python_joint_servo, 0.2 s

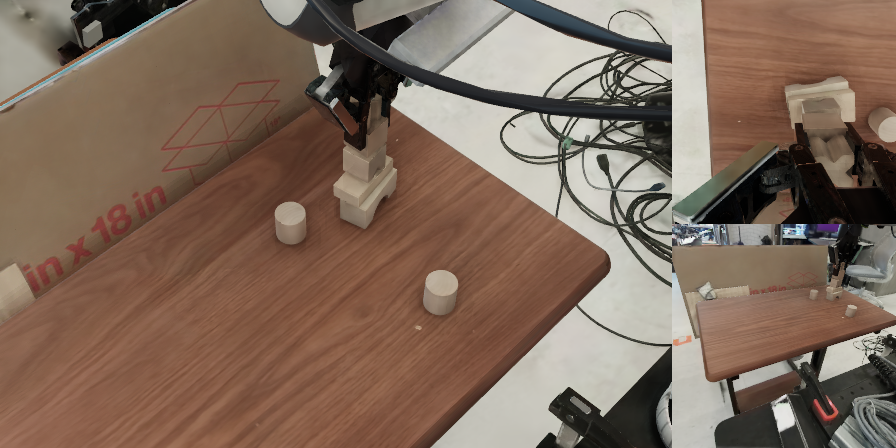R joints -9 34 -4 -101 2 136 -21, 646 -150 98, 0 0 -100, -12 99 0, 29. Camera 187 302 751, 47 -42 -78, -67 -74 0
arm.servo_j([-0.158, 0.592, -0.078, -1.768, 0.042, 2.370, -0.371])
arm.gripper.move(0.029)

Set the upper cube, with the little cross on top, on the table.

arm.servo_j([-0.148, 0.536, -0.068, -1.799, 0.028, 2.344, -0.421])
arm.gripper.move(0.000)
